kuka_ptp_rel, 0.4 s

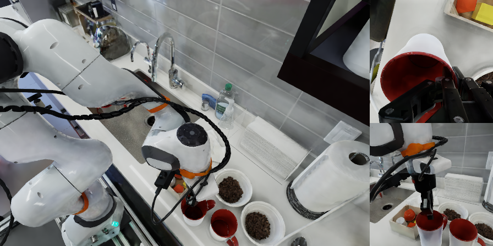R joints -82 -31 55 -166 34 146 7, 274 -222 306, -1 -12 -99, 92 39 -6, 8. Camera 76 -370 1047, 41 45 -79, 74 -68 0

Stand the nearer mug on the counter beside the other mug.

PTP_REL {A1 -2.53, A2 3.52, A3 3.03, A4 -0.35, A5 -0.43, A6 4.00, A7 0.66}
GRIP(0.1)
